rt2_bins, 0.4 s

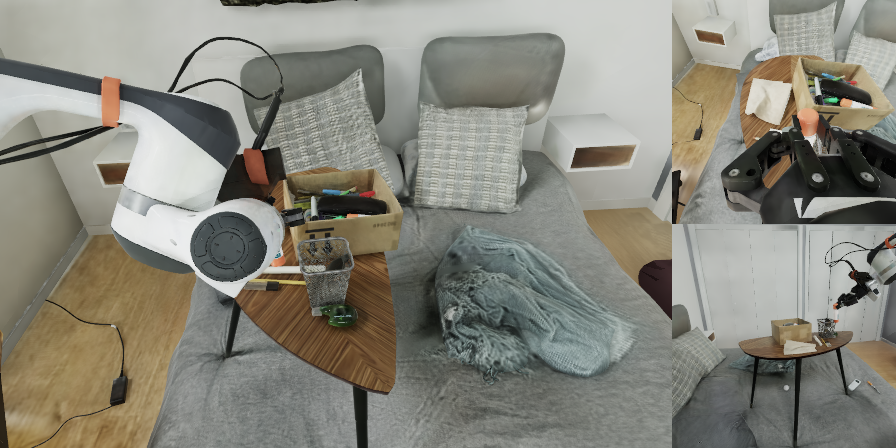R 658 -106 204, 36 78 -51, 93 -33 15, 26. Camera 462 -728 652, 38 72 -58, 88 -47 0

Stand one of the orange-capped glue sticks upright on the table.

0 128 126 92 153 132 113 211
